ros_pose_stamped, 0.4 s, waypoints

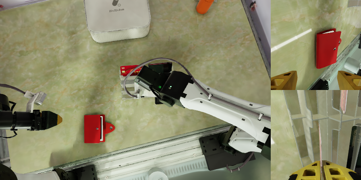R 254 -107 86, 25 -7 -96, 95 -18 26, 0. L 222 293 86, -16 -70 -70, -13 -68 72, 49. Camera 144 17 808, 16 -4 -99, -23 -97 0
right_pose: {position: {x: 0.2537, y: -0.1065, z: 0.0857}, orientation: {x: 0.763, y: 0.633, z: 0.074, w: 0.110}}
right_gripper: {position: 0.0004}
left_pose: {position: {x: 0.2219, y: 0.2929, z: 0.0859}, orientation: {x: 0.916, y: -0.093, z: -0.046, w: 0.388}}
left_gripper: {position: 0.0494}

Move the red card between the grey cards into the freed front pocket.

right_pose: {position: {x: 0.2420, y: -0.1039, z: 0.1205}, orientation: {x: 0.763, y: 0.641, z: 0.040, w: 0.069}}
right_gripper: {position: 0.0000}
left_pose: {position: {x: 0.2218, y: 0.2931, z: 0.0860}, orientation: {x: 0.916, y: -0.093, z: -0.046, w: 0.387}}
left_gripper: {position: 0.0501}
